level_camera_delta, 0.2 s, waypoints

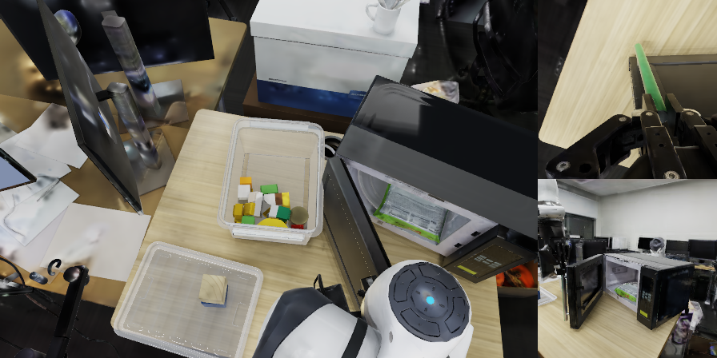R 192 658 75, 15 99 6, -25 -2 97, 15. Camera 889, 0 88 48, 100 0 0

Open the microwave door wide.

R444500493498519502485
